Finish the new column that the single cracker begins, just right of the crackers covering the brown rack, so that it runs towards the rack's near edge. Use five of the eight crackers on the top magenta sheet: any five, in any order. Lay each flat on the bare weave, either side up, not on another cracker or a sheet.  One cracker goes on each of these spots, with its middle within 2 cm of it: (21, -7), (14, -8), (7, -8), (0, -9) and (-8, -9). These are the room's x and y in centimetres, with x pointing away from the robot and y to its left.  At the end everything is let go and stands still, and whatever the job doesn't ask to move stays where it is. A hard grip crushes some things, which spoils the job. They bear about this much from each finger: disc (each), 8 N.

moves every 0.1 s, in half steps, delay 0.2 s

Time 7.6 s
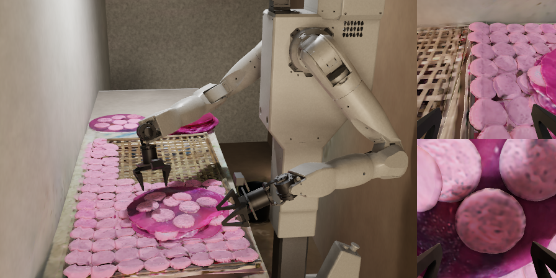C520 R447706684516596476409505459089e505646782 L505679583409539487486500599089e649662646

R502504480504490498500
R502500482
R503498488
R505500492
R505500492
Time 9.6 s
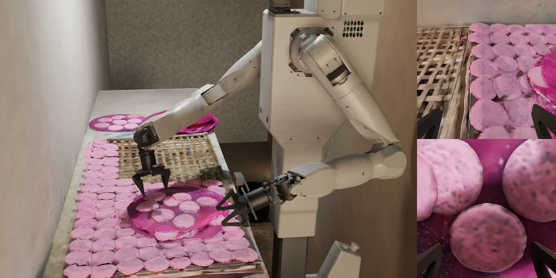C520 R447710680519596480412508454089e504646776 L505679583409539488486500599089e648662647

R500512500
R502512498
R502510498
R502510498e496496500
R500510500
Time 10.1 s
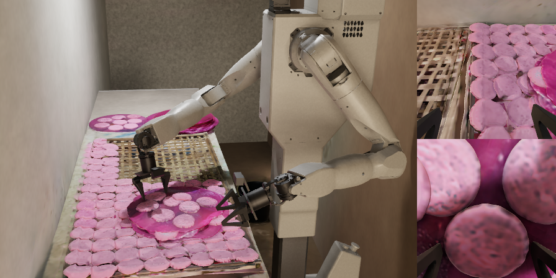C520 R447712680519596480412508454089e504646775 L505679583409539488486500599089e648662647

R500500500
hold
hold
hold
R500502500500500500476
R500502498500500500476
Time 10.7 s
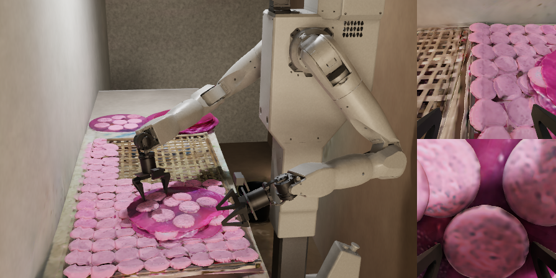C520 R447712680519596480412508453089e504646775 L505679583409539488486500599089e648662647

R498502500500500502487
hold
hold
hold
R500492500
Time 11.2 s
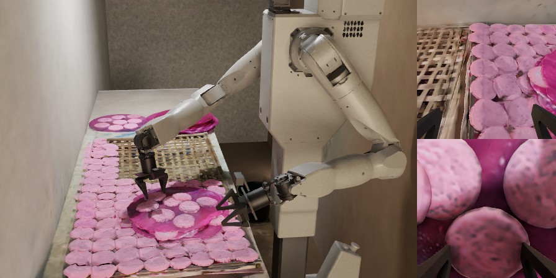C520 R447712680519596480412508453067e503646775 L505679583409539488486500599089e648662647

R500484500
R500462500
R502446502
R498456504
R494476503
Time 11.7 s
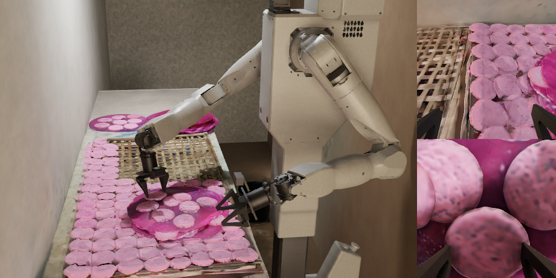C520 R448708679519596480412507453067e503645776 L505679583409539488486500599089e648662647

R498492504
R502496504
R502496504
R500498504
hold
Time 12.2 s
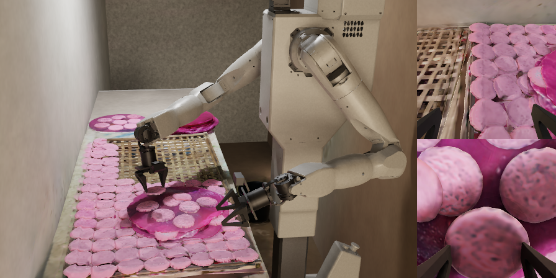C520 R447705679518596480412506453067e502644777 L505679583409539488486500599089e648662647

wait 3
R494494518500494500500
R486490537500486502500
R476494562500482504500
R469492573502480504500
R478496558502484502500
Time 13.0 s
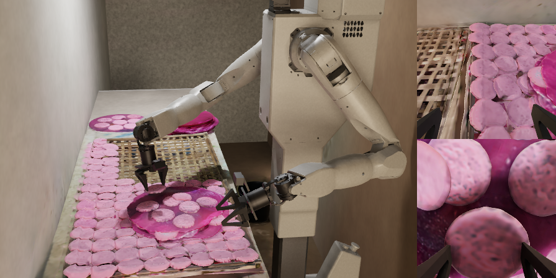C520 R446704684519596481415507447067e502643780 L505679583409539488486500599089e648662647

R477498554500484504500
R478502560500478504500e490472543
R480502560502480504500e488470541
R471500569501482506500
R465498573499480506500
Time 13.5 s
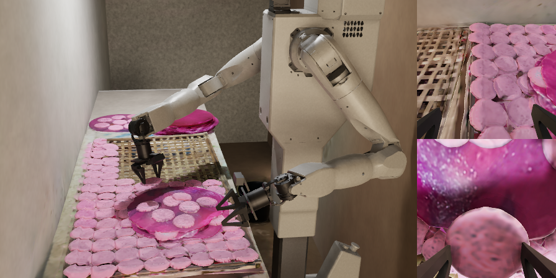C520 R442704698521596484426505433067e500638789 L505679583409539488486500599089e648662647

R471504567502480504500
R473508566502480504500
R475514568501478506500
R477514564502480504500
R475520568502482504500
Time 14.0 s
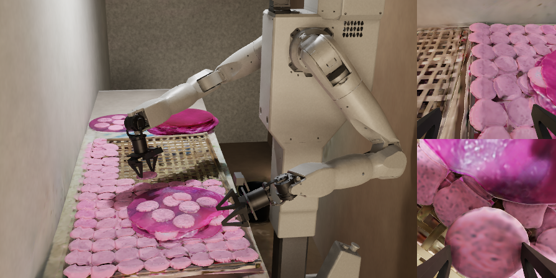C520 R435705714520597487440502420067e499634797 L505679583409539488486500599089e648662647

R474524564500480504500
R478524556500482504500e498484520
R486514537502490502500e497486514
R487512527
R486516519500498502500
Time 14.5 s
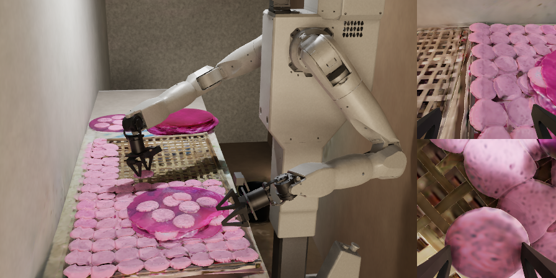C520 R431711729519598491454501411067e500631803 L505679583409539488486500599089e648662647

R490520517
R494520516500496502500
R497512508
R499514506
R502518502
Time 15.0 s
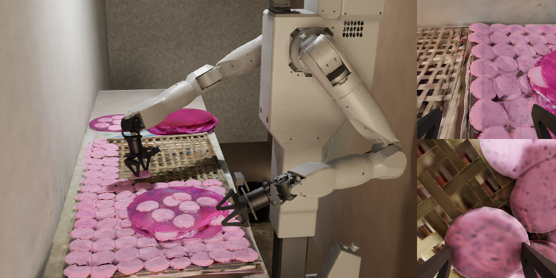C520 R427713734518598491456500410067e500631804 L505679583409539488486500599089e648662647

R500520502
R502518500
R502516496
R503516494
R503512494
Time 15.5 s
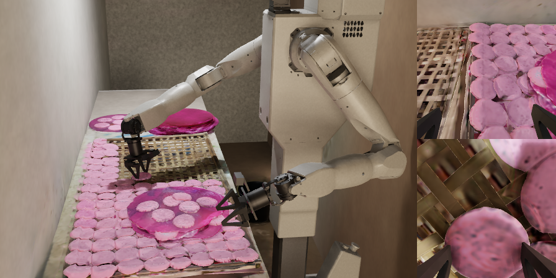C520 R427716736518598491455500411067e500632804 L505679583409539488486500599089e648662647

R502508496
R503504494
R502502496
R502502496
R502504496
R500502496
R502502496
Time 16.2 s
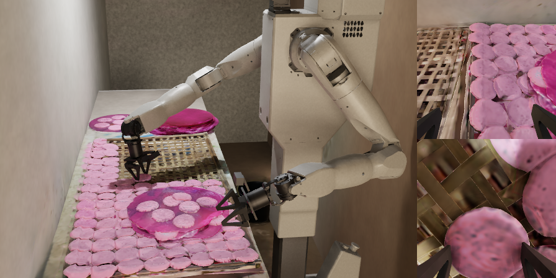C520 R427718736518598491455500410067e500632803 L505679583409539488486500599089e648662647

hold
hold
hold
R500500502500500500507
R500500500500500500507
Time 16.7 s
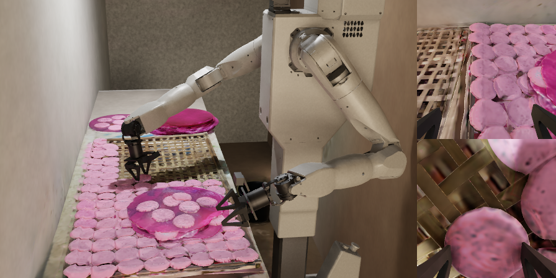C520 R427718735518598491456500410067e500632803 L505679583409539488486500599089e648662647

R500500500500500500505
hold
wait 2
R500488500
R500478500
R499460492
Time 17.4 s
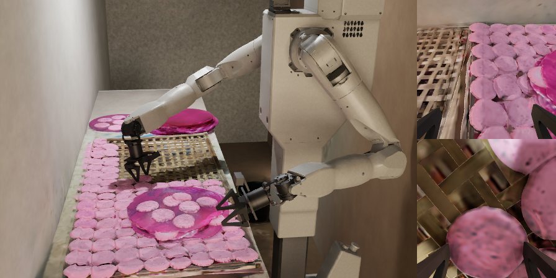C520 R427718735518598491456500410073e500632803 L505679583409539488486500599089e648662647

R501448488
R500438462500510500517
R505438434500518498517
R510456423500520498509
R517470411498516498500
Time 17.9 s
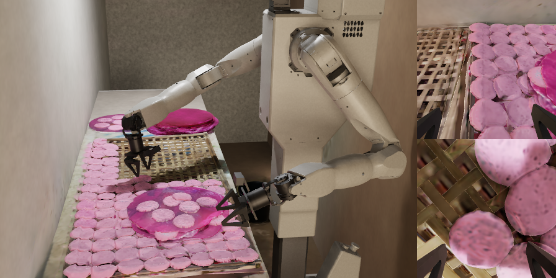C520 R429708730518598492450502414088e499630803 L505679583409539488486500599089e648662647

R518476417496514496500
R516482423498516496500
R514486425498518496500
R516490425498516496500
R518492421498514496500
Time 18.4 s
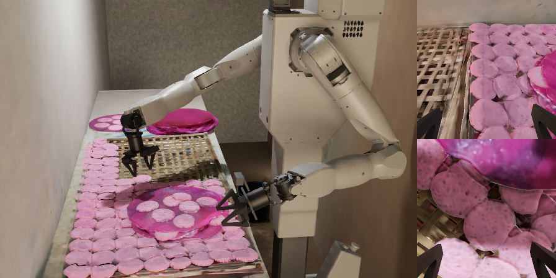C520 R431702712518598488438502421088e496631795 L505679583409539488486500599089e648662647

R518496421500516496500e488502455
R518496425500516496500e488500455
R516498425500516498500
R512496421498518498500
R514498423498516496500
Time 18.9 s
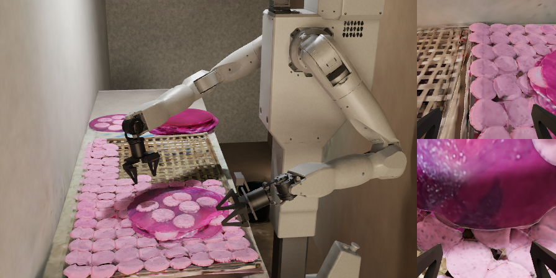C520 R436702693520597486427505432088e495633783 L505679583409539488486500599089e648662647

R516500423498516496500
R518506421498516496500
R518508425498516496500
R517510431498516496500
R514508439498514498500
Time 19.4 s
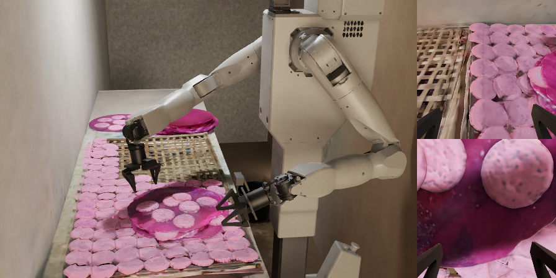C520 R439703676519597483417507444088e494635771 L505679583409539488486500599089e648662647

R511508451498510498500
R510506463500508496500
R507502475500506498500
R504502478
R504504480
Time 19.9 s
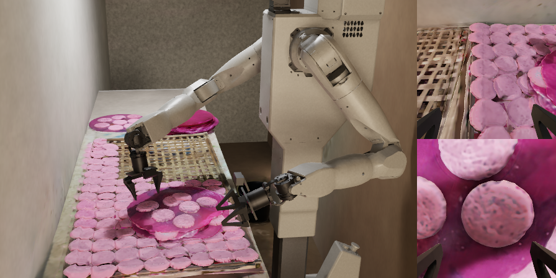C520 R441705665519597482413508451088e495637761 L505679583409539488486500599089e648662647

R504504480498502498500
R504504480
R504504482
R504502482
R504502484
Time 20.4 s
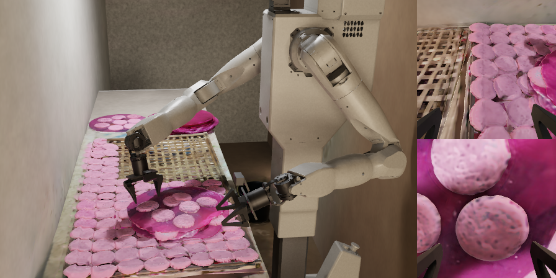C520 R442706662519596481413508452088e496637758 L505679583409539488486500599089e648662647

R503500490
R503500494
hold
hold
hold
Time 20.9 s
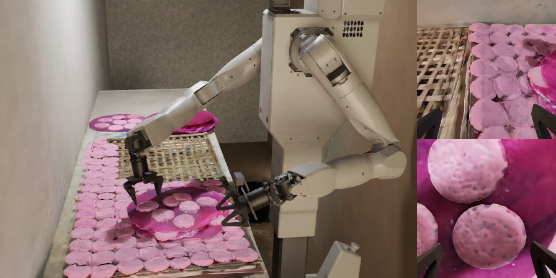C520 R442707660519596481412508452088e496637756 L505679583409539488486500599089e648662647

hold
R500504498
R498510496
R498510496
R500512498
R502512498
R502512500
R502512500
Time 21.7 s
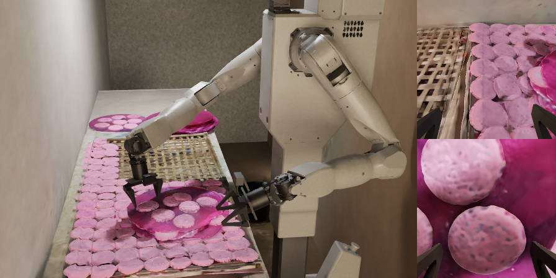C520 R442709659519596481412508453088e497638754 L505679583409539488486500599089e648662647

R500510500
R500510498
R500508498
R500508498
R502508498
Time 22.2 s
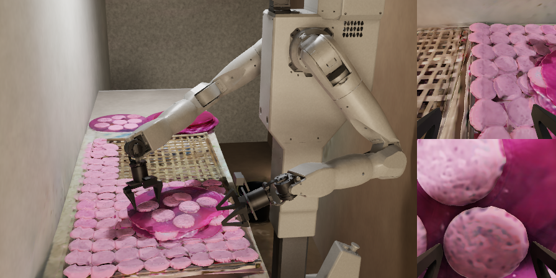C520 R441711659519596480412508453088e497638754 L505679583409539488486500599089e648662647

R500500500
hold
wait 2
R500502502500500500476
R500502500500500500476
R500502500500500500487
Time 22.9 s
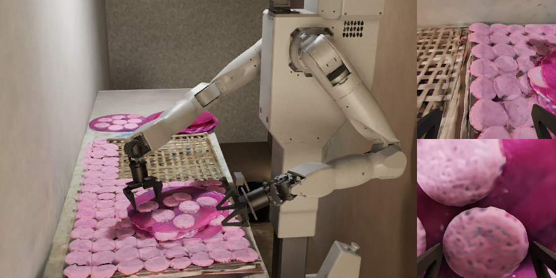C520 R441712659520596481412508453083e497638753 L505679583409539488486500599089e648662647

hold
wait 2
R500492500
R498484500
R498462500
R500442500
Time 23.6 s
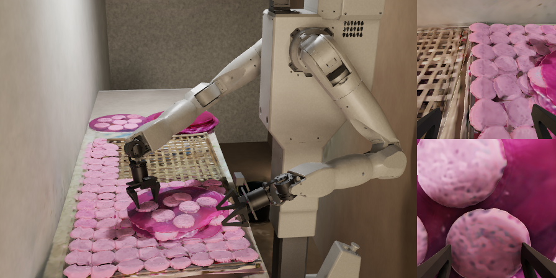C520 R442711659520596480412508452067e497638753 L505679583409539488486500599089e648662647

R496456504
R491476505
R498492504
R500498504
hold
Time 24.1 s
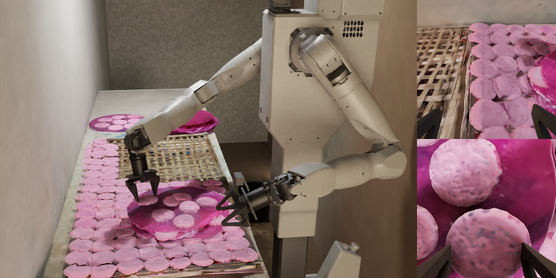C520 R441704658519596480413507452067e496636755 L505679583409539488486500599089e648662647

R502496500
R502496500
hold
hold
R502496524500494500500
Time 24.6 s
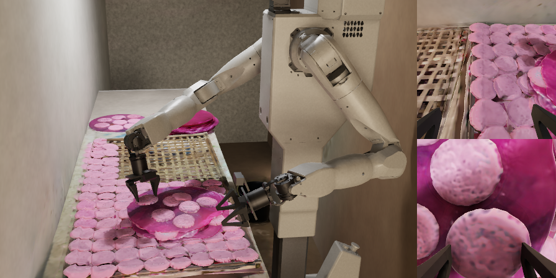C520 R442704658519596480413508452067e495636757 L505679583409539488486500599089e648662647

R503492547500490502500
R499494572500486504500
R495498586502484504500
R496500578502486502500
R499502572502486502500
R503500573500484504500
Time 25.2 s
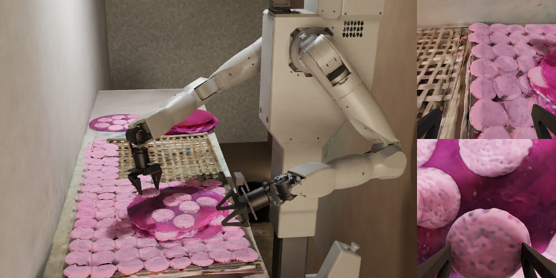C520 R443702671520596482418506443067e495636768 L505679583409539488486500599089e648662647

R504500577500482504500
R503500551500490502500
R498506558502492502500
R503506567502486504500
R509506575500482504500
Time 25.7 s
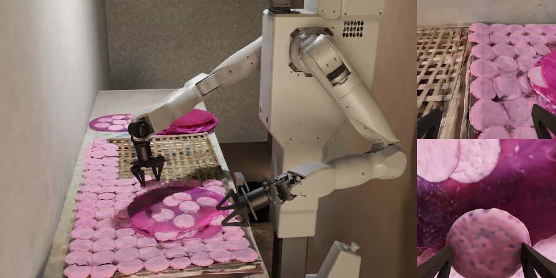C520 R442702688520597484425504433067e496635784 L505679583409539488486500599089e648662647

R502506557500488502500
R498508560502490502500
R501508566502486502500e505482551
R507508573500482502500e508480559
R501506554500490502500
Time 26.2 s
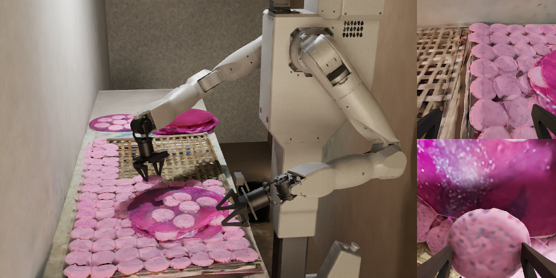C520 R444704701519597487434503425067e498633794 L505679583409539488486500599089e648662647

R492502558500492504500
R498506562500486504500
R503508571500482504500
R501508552500490502500
R500514558502490502500
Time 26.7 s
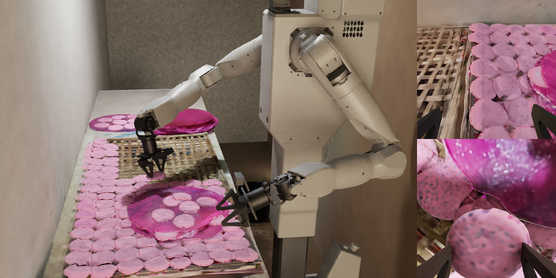C520 R445706716520597489445502417067e500631805 L505679583409539488486500599089e648662647

R502520560500486504500
R506522563500484502500
R505518549500490500500
R500520542
R501522532
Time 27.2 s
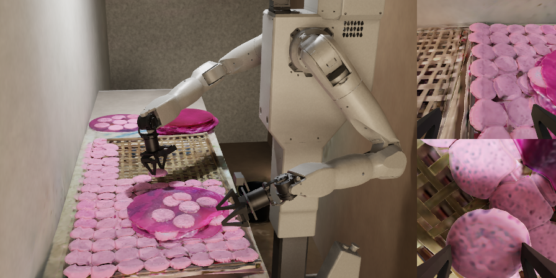C520 R446710731519598492455501411067e504629815 L505679583409539488486500599089e648662647

R501524530
R506522525
R502514518
R499512512
R497514508
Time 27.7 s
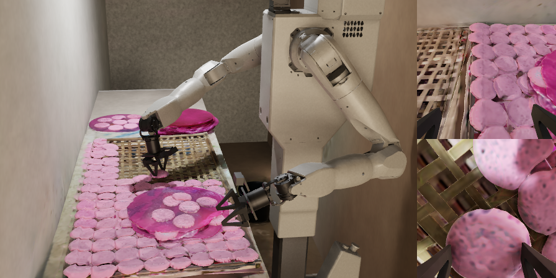C520 R446714737519598491455501410067e506629818 L505679583409539488486500599089e648662647

R502516504
R504518504
R504518502
R502518500
R500512500
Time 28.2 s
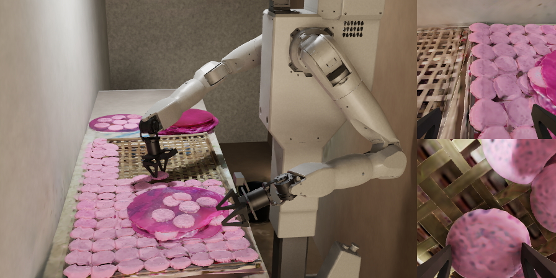C520 R446717738518598491455501411067e507629818 L505679583409539488486500599089e648662647

R500506496
R501502494
R501500494
R501500494
R501500494
R500500496
R500500496
hold
